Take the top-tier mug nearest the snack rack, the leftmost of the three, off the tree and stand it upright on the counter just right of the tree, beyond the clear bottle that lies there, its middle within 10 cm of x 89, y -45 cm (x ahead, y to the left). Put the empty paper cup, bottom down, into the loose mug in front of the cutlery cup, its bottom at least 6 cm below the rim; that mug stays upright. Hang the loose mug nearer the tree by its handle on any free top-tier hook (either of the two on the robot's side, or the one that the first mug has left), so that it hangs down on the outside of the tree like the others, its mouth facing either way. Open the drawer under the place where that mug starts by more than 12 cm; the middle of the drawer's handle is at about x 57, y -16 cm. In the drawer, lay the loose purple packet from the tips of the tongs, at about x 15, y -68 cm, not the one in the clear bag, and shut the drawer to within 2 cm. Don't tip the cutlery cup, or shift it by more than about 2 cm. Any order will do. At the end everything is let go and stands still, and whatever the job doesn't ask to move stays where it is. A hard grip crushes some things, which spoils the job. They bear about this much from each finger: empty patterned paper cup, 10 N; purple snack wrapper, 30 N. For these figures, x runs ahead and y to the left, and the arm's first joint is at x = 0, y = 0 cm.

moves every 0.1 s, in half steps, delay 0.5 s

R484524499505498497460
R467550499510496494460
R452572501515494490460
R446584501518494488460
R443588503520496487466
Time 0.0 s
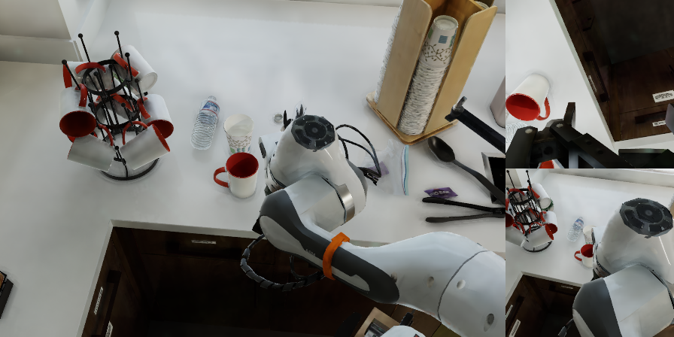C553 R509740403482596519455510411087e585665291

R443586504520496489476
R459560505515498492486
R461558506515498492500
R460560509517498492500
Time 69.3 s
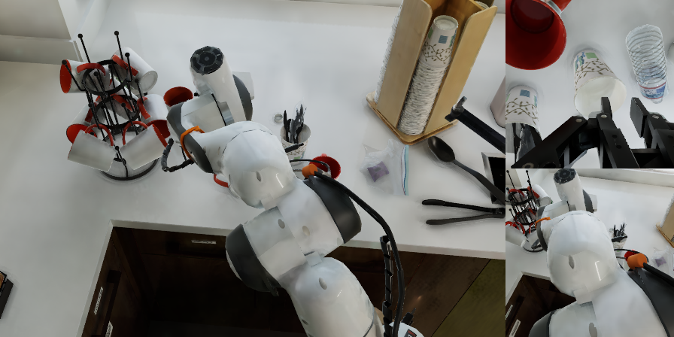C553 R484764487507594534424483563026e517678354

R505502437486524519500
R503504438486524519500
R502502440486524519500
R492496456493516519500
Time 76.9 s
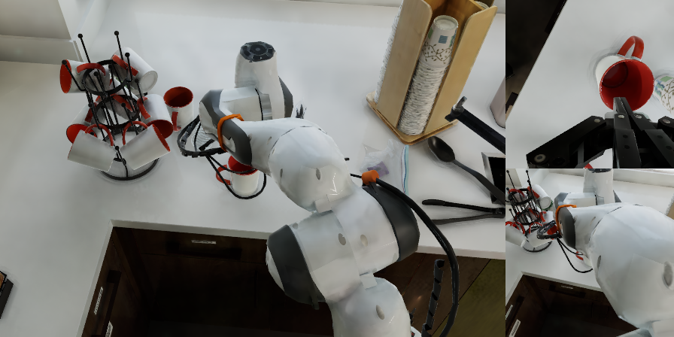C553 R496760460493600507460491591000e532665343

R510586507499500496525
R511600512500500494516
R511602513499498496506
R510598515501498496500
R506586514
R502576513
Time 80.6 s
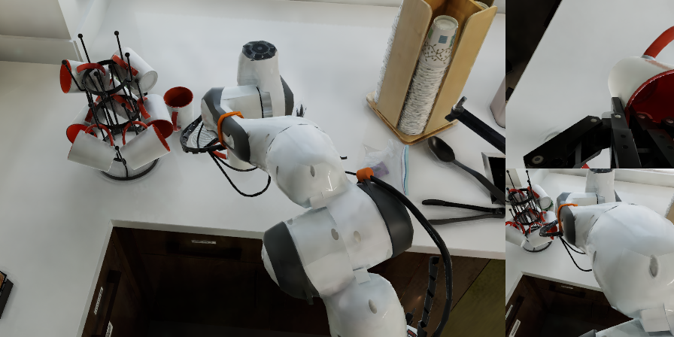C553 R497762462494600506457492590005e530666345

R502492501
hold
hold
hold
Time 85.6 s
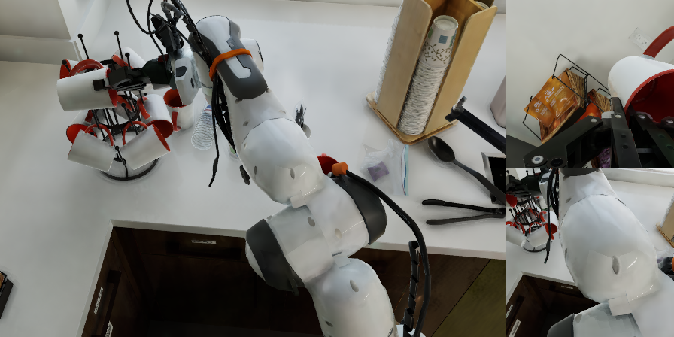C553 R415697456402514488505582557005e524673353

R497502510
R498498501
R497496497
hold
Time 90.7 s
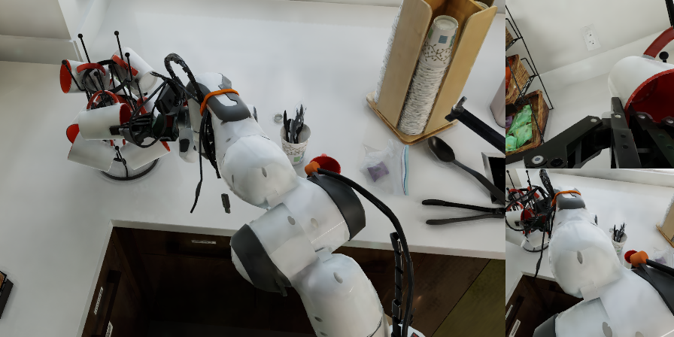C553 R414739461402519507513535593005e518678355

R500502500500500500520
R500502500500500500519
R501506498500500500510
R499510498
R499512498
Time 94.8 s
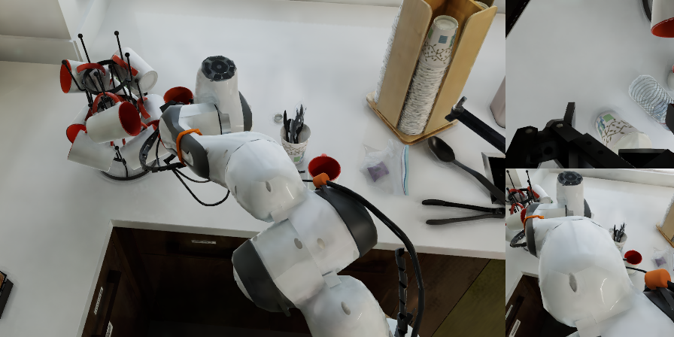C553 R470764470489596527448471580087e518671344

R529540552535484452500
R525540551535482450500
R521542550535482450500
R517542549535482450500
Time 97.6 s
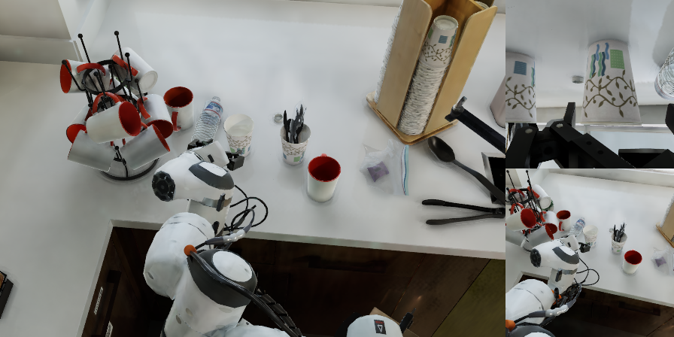C553 R483788488537553577410500543087e481708336

hold
hold
R511512513
R521522529
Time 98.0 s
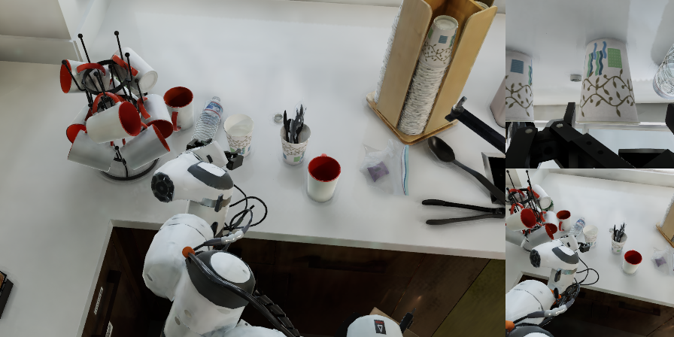C553 R482788488537552577410500543087e481709336

R527530543
R527538551
R524538555
R520536555
R516530554
R512524551
R506520543
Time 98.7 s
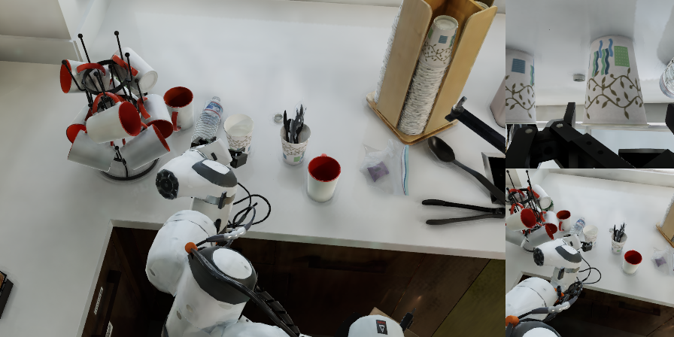C553 R487789492538552577410500544087e482711340

R504518538
R498516529
R498516520
R496516513494496498500
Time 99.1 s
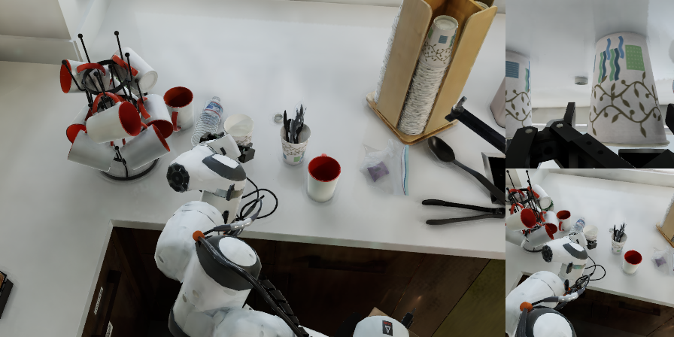C553 R491793500538552577410499545087e484714347

R495514509494496498500
R494512507494496498500
R495510505
R495510503496498499494
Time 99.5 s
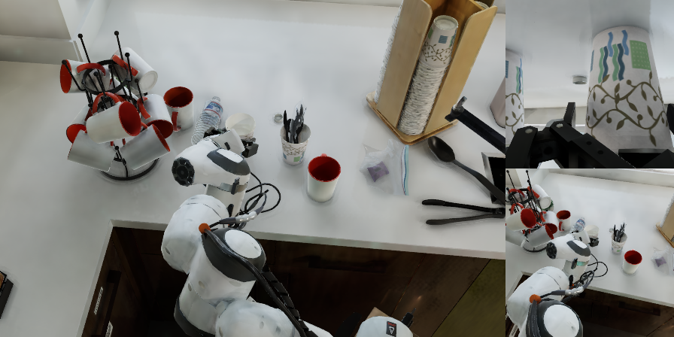C553 R493794505538551577410499545087e485716351

R496510501496498499494
R496510501494498498494
R498510499
R500498500
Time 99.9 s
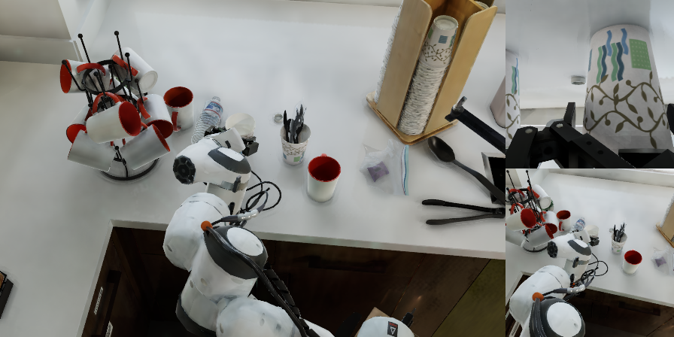C553 R493794506537552577410499544087e486717352

R501484498
R499474498
R500466494
R500450492
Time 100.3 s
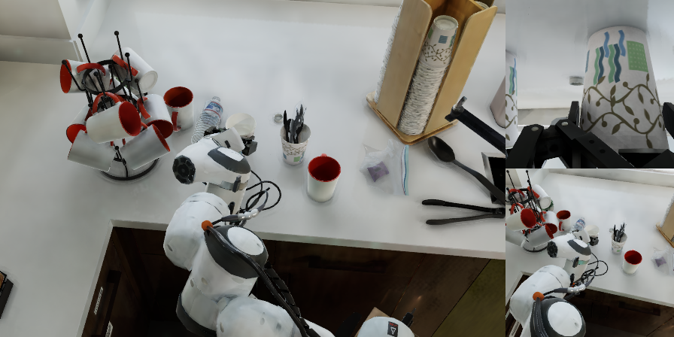C553 R492795506537552577410500543081e486717353

R503438488
R504420485
R507406477
R504388470498506499500
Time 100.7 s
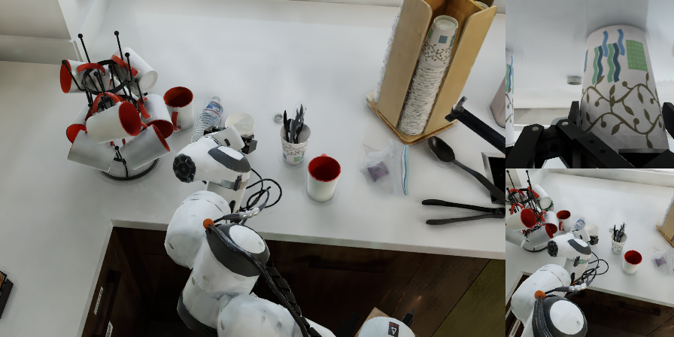C553 R492794507536552577409501542081e487716353

R503376461496506499500
R503370453496506501500
R507370448494506500500
R510412451494506500500
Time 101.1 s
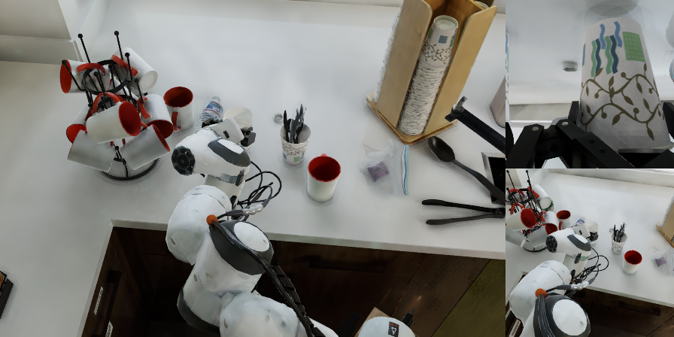C553 R491784508535552578409500541081e488711352

R514456456492504500500
R515490463492504500500
R518506468494504498500
R515508471494504498500
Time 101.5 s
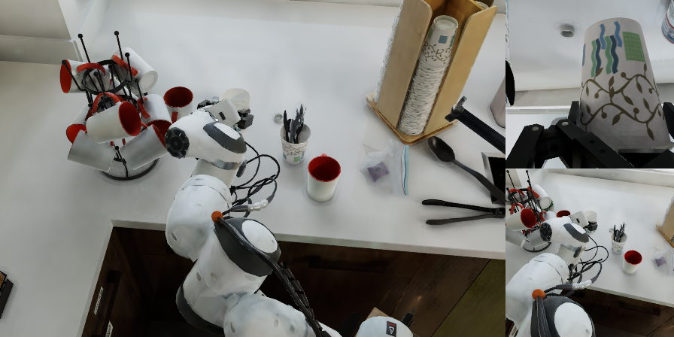C553 R489764508535550579409499541081e490703349

R510506472496504499500
R507502475
R505496481
R505494489
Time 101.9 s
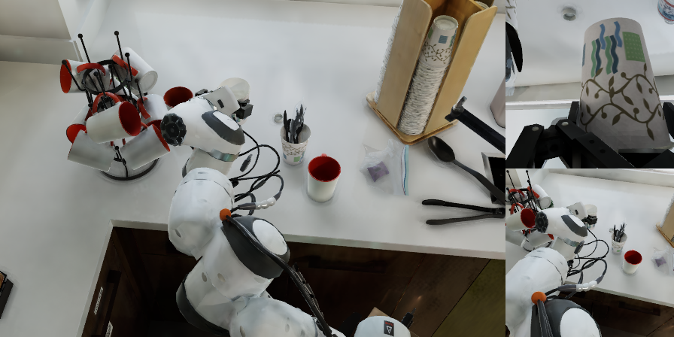C553 R489758506535552578409499542081e492697346

R505494497
R503496503
R501498504
R498500506
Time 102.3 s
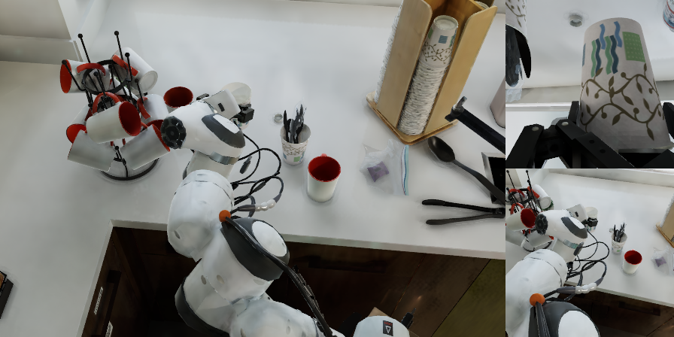C553 R490759503537553577409501542081e492696345

R498500506
R498500506
R498500506
R498500506
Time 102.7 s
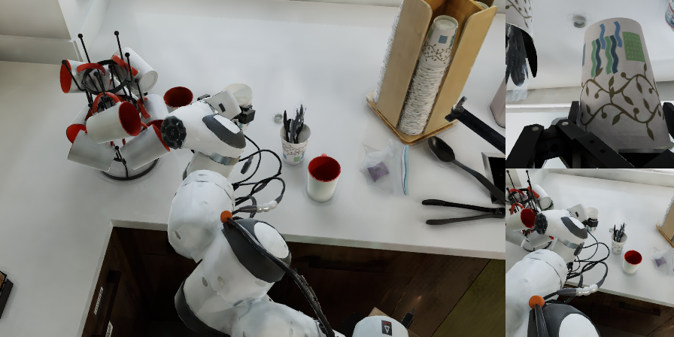C553 R491758502537553576410500543081e492694344

R498500506
R498500506
R498500506
R498500506
R498500506
R498500506
R498500506
R499500504
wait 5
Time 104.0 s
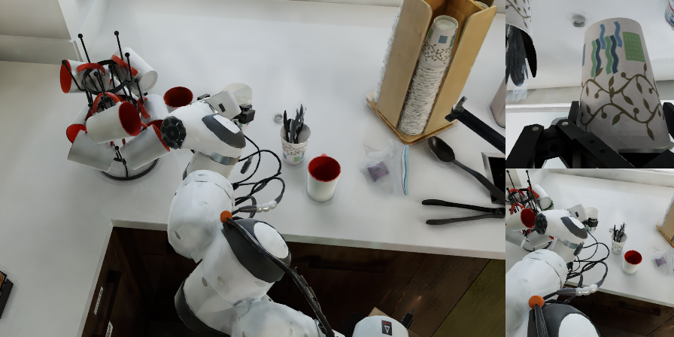C553 R491758502537553576410500543081e492695344

R521500479
R543500458
R544500454
R553502438
R557504425
R547506428
R552508421495498505500
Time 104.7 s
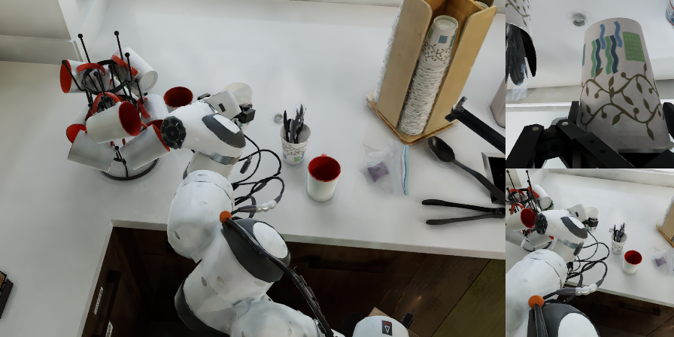C553 R493758502538552576410501544081e491695343

R558508414494498507500
R546506426496498507500
R555508424496498507500
R561510424496498507500
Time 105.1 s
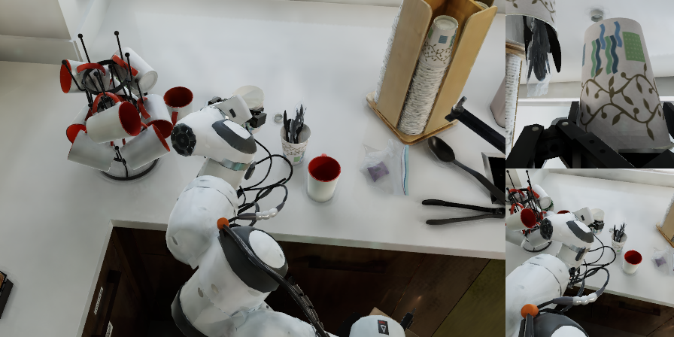C553 R501757497540550577411502545081e490693338

R550510435496496507500
R556512435496496507500
R563512433495496509500
R552510442496496507500
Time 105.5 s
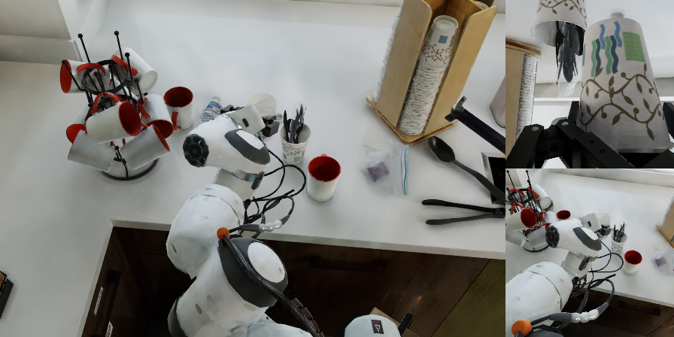C553 R509757489541550576411502546081e490690332

R560512444496496507500
R566514444494496507500
R553512453494496507500
R560512450494494507500
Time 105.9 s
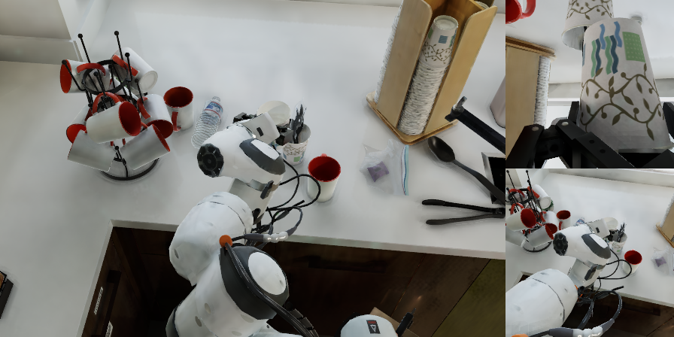C553 R518757483542550576412502547081e490688328

R559512452494494507500
R554512457495494505500
R549512458495494505500
R542510462495492505500
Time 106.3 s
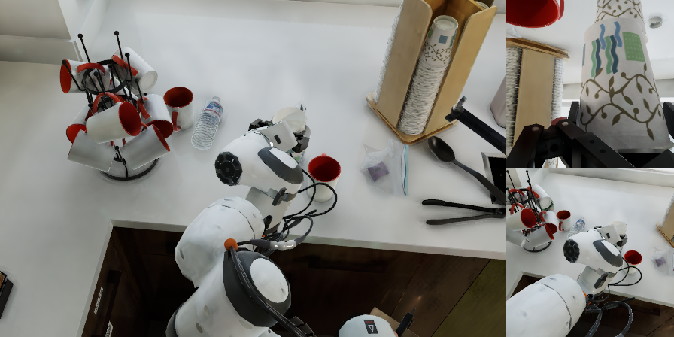C553 R528758478543550575413502548081e491687326

R537508465495492505500
R534508468495492505500
R522506475496492505500
R517506478496492505500
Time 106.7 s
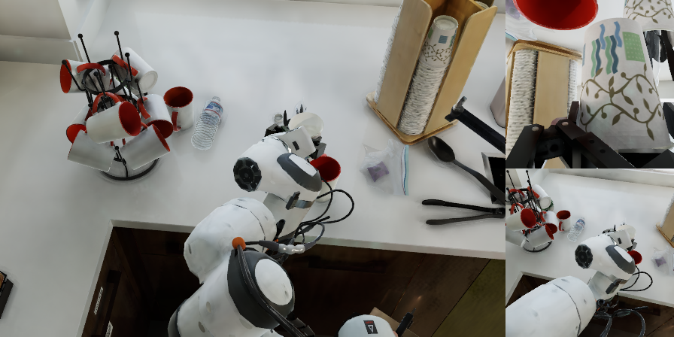C553 R537759474543550575413501549081e492686326

R514506479497492503500
R516506480495492503500
R520504481495492503500
R515504483497492503500
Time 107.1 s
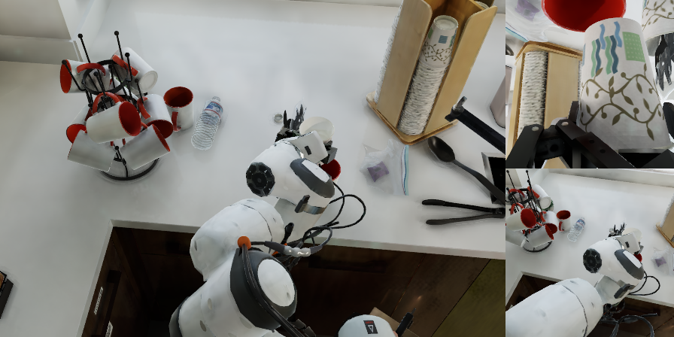C553 R543760472543551575413501549081e492685326

R515504485497492503500
R515504483497492503500
R513502485497494503500
R508502486497494503500
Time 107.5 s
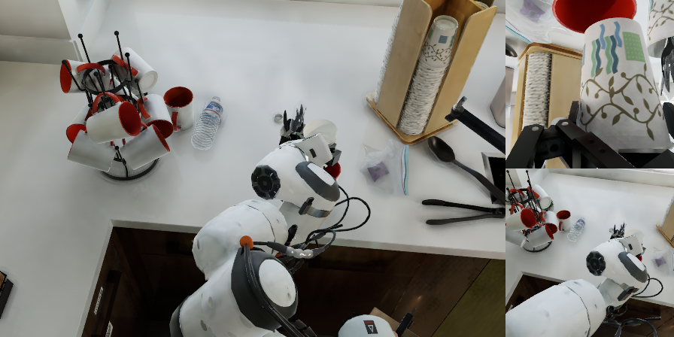C553 R545760470543551575413501549081e493685327

R503502488497492503500
R501502488497492503500
R501502488497492503500
R503502490497494503500
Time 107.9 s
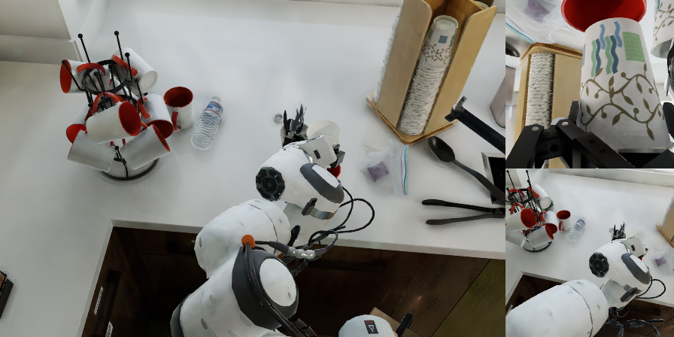C553 R547760470543551575413501549081e493685327

R500502492497496503500
R497502495
R497500497
R496500499
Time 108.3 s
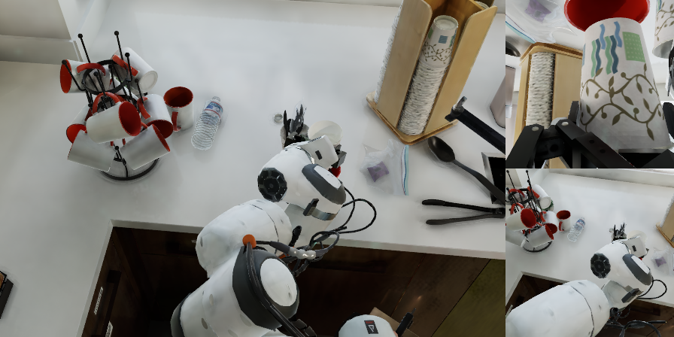C553 R548760469542551575412501548081e494684327

hold
hold
hold
hold
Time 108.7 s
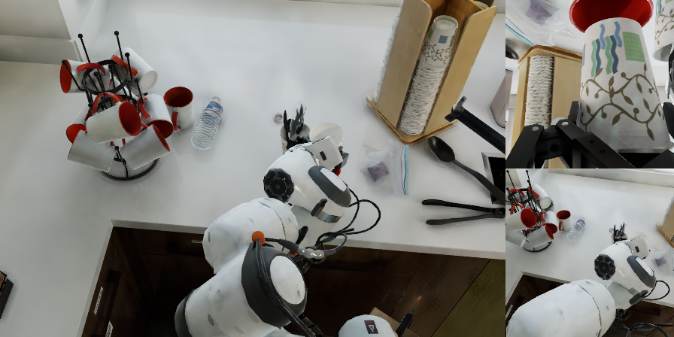C553 R548761468539553575411500546081e495682327

hold
hold
hold
hold
